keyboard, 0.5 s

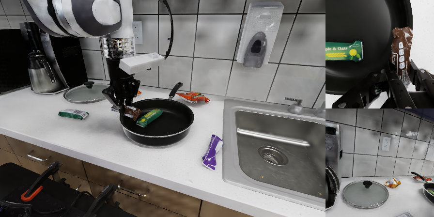R -119 247 456, 0 100 1, -56 1 -83, 24. Camera 362, 0 47 88, 100 -1 0

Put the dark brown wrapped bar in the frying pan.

> d33 f39 w2 e1 x24
